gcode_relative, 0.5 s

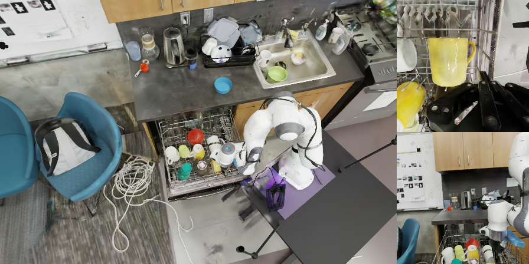R 238 336 -123, 0 1 -100, -91 40 0, 0. Camera -90 767 1436, 36 -27 -89, -60 -80 0

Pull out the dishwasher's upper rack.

G91 G1 X25.1 Y-18.1 Z44.3 A-0.7 B-0.6 C-0.1 S0.3
